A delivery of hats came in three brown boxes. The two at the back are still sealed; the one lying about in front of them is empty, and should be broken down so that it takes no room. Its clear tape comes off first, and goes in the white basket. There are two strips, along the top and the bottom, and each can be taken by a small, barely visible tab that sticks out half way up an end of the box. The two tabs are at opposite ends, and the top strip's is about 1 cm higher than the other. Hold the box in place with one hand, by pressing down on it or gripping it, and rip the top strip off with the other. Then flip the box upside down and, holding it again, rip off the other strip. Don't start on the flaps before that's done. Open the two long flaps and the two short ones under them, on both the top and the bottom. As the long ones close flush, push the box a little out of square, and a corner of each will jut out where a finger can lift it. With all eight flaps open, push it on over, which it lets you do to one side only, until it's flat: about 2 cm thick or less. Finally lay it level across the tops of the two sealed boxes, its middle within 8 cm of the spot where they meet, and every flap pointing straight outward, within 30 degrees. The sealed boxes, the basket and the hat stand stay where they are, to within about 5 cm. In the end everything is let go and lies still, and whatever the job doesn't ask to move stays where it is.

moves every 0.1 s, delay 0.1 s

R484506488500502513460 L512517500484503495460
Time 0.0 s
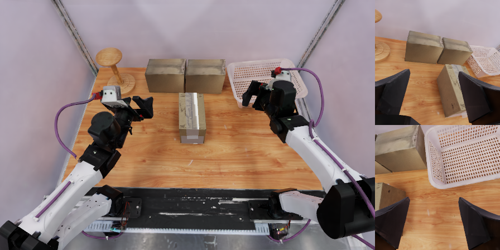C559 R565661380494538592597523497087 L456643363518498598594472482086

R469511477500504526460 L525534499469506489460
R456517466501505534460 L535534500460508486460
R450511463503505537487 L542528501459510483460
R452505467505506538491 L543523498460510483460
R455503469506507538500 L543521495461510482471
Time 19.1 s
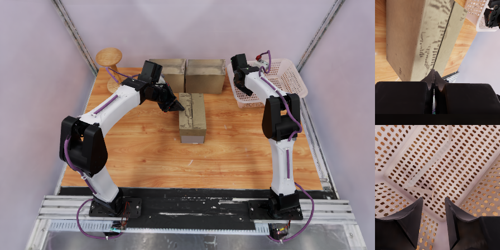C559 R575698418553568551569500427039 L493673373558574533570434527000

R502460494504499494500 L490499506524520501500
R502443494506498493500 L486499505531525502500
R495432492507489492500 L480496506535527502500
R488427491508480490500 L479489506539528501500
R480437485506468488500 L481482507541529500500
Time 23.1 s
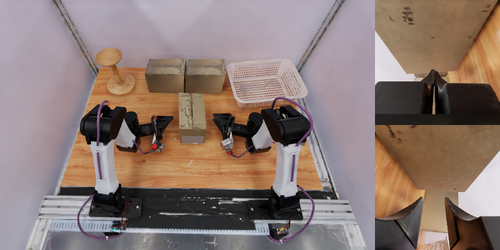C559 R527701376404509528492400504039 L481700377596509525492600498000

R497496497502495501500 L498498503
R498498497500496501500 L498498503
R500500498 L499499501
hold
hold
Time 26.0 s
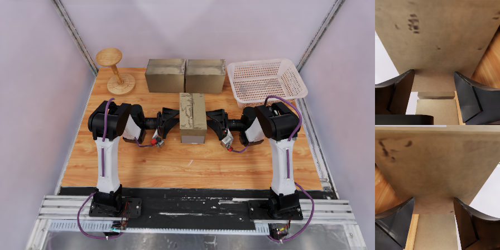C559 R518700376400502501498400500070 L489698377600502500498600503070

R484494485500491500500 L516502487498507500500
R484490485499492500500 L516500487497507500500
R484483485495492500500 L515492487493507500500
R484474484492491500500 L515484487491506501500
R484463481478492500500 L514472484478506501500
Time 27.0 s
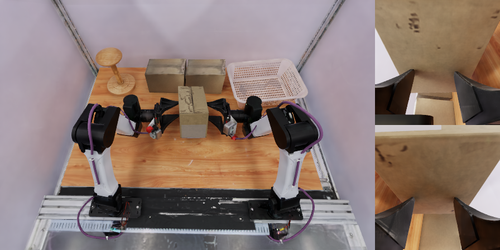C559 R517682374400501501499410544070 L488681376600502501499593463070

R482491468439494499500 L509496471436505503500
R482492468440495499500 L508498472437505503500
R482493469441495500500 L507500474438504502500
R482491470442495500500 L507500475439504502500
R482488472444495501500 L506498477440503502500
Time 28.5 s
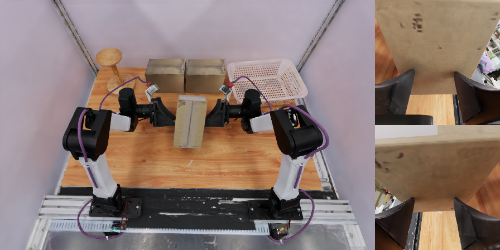C559 R514682361400502498500581558070 L485683363600502499501422438070

R484515499450502501500 L513517501447499501500
R481520497453500500500 L518521499452501501500
R478525495456497499500 L523526495455504502500
R478524496472498500500 L523524496472504501500
R479520496488499500500 L523519498487503500500
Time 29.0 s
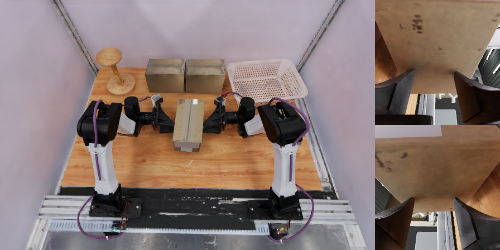C559 R514694361400502496502600501070 L485695360600502497502400498070

R480513495 L522511502
R482510495504500501500 L520507505505500500500
R484509499504500500500 L517503506506498500500
R487509502504500500500 L513500506506496499500
R486509506503499499500 L512497504506495499500
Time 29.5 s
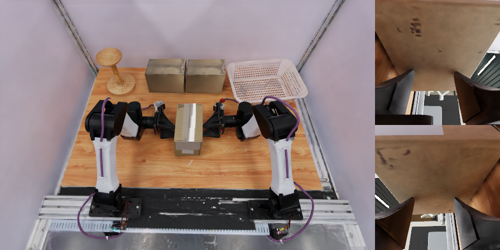C559 R514698361400502496502600497070 L485699359600501495501400504070

R485510509503499498500 L512495501505494499500
R484509510503498498500 L512494496504493499500
R483508509503498498500 L512494494502492498500
R484506505503499499500 L513496497502493499500
R487503500503499500500 L512498501503495499500
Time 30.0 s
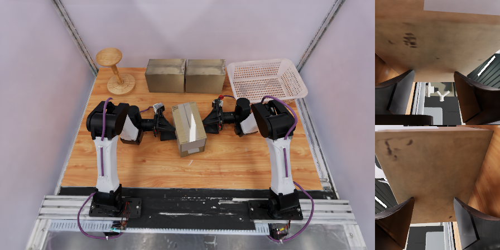C559 R513699368400503496503600498070 L485698355600500496500400504070

R494500498503500500500 L508502504503496500500
R500498500502500501500 L503504505504496501500
R505497503502502502500 L498505505504495501500
R510497506502503502500 L494505506504495501500
R510497505503503502500 L494502505504495501500
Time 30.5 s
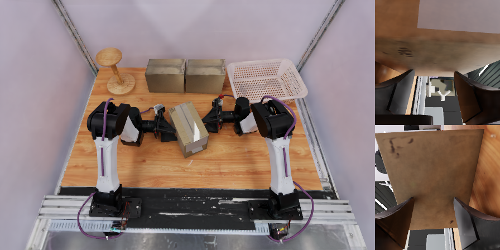C559 R512700368400503498503600497070 L486700355600501496501400502070

R507496504503502501500 L496500505504496501500
R505496502504501501500 L498498504503497501500
R502497500503500501500 L499497504504497501500
R501497499503500501500 L500497504503497500500
R501497499503500501500 L500498504503497500500
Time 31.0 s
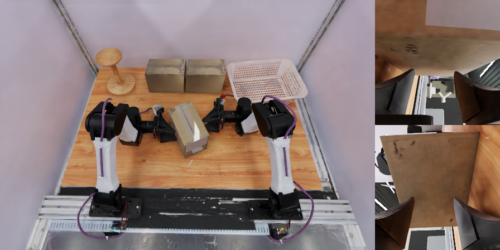C559 R514699370400502500502600497070 L485700355600501498501400502070

R501498499503500500500 L500498503503497500500
L500498503502498500500
L499498502
L500498502
L500498501
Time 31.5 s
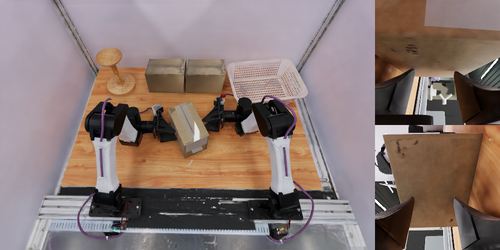C559 R514699370400502500502600500070 L485700356600502500502400501070

hold
hold
R500498500
R500497500
R500496500
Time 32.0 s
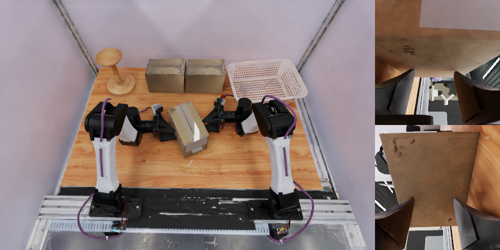C559 R514700369400502500502600499070 L485700356600502500502400499070

R500496500
R500496500
R500496501
R500497501
hold
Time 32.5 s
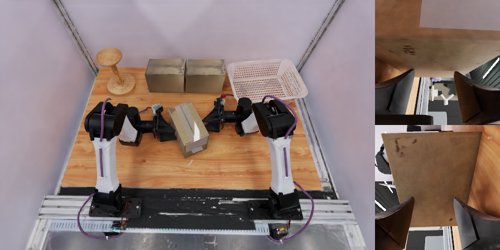C559 R514699369400502500502600499070 L485700356600502500502400499070

hold
hold
R502494501516501499466 L493495499514500501460
R505489501531502498466 L486491497529499502460
R507480502541504497474 L480483498537498503460
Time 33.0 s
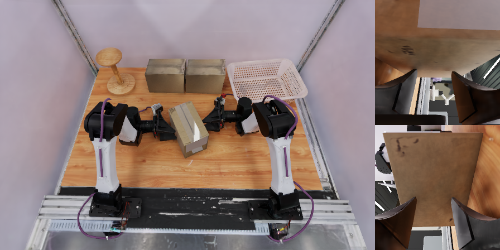C559 R515698369400503501503600508038 L484698357600502501502400490032

R508476504544505497500 L478481497539497503468
R510482501532511494500 L483489496523496506472
R511490498520516492500 L489497492507494508486
R515498490507522490500 L494501493493491509500
R518499487501526489500 L496502496485488511500
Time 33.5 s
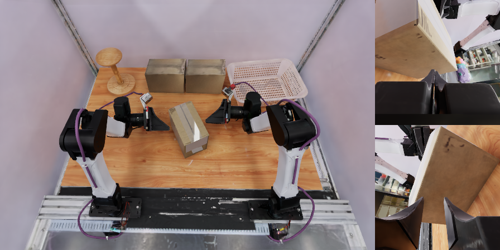C559 R519687367401505514511589544037 L478687358599507509510411457000

R520501485497529488500 L498502498481486512500
R522501485496531488500 L499502499480485512500
R521503486495532488500 L500501499480485512500
R521506485494532488500 L500501500480485512500
R516506485494532491500 L501501499479486512500
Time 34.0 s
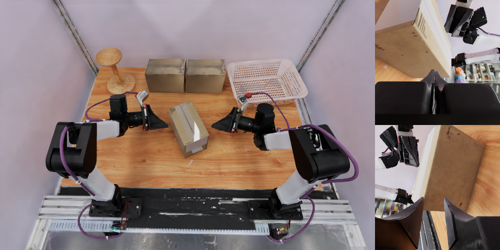C559 R527682357413517546535587535037 L477682358595521524528408473000

R511505484494531493500 L502500499479486512500
R502505483491529502500 L502498501479486512500
R499504484488528511500 L503496502481485511500
R496509485485529516500 L504496502481485511500
R494509486486529519500 L504497502482485511500
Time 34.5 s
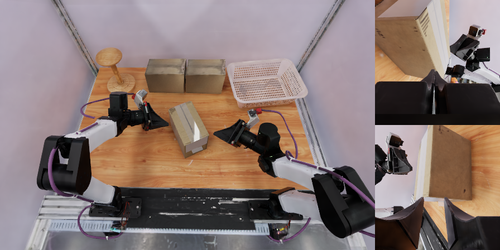C559 R527683346429522567543589516037 L478678358586538533542409495000

R491504487489529520500 L505499502482486511500
R490500489491528520500 L504499503484486511500
R491499491491528520500 L505502502485487512500
R492499492491528520500 L505503502487487514500
R492503490490528520500 L507504502488488515500
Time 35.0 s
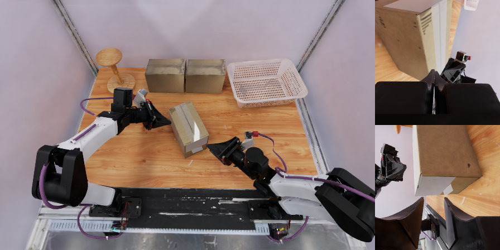C559 R520688334441523577529595494037 L481676358576553538552416515000

R492505488490527520500 L508505502489487515500
R488506489491523519500 L511507502489487516500
R484506491493519518500 L514508501489487516500
R484507503496513514500 L515507501490489514500
R482505511500508511500 L514508502491491512500
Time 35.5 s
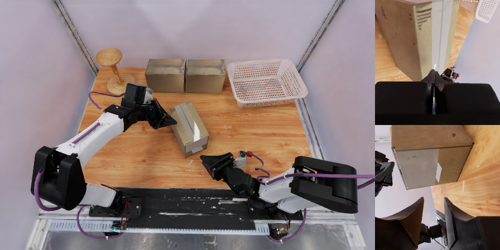C559 R513697325451529582518596477037 L487673357562567540562426527000

R489504516501506508500 L510511503492493510500
R494504515501505505500 L508512503494495508500
R495498511501504506500 L504511503495497505500
R494495507501503505500 L502510503497498504500
R494496504501502505500 L501509504497499503500
